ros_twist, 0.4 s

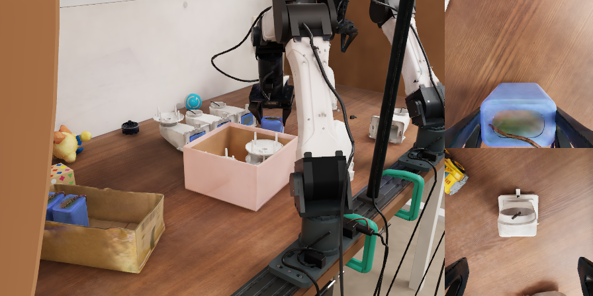R 400 -480 198, 14 -8 -99, -50 -87 0, 92. L 336 -91 85, 14 -29 -95, -90 -44 0, 57. Camera -289 807 480, 61 -69 -40, -75 -66 -1

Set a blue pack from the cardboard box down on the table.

right_twist: {linear: {x: 0.001, y: 0.003, z: -0.024}, angular: {x: 0.00, y: 0.00, z: 0.00}}
right_gripper: {position: 0.092}
left_twist: {linear: {x: 0.000, y: 0.000, z: -0.012}, angular: {x: 0.00, y: 0.00, z: 0.00}}
left_gripper: {position: 0.015}
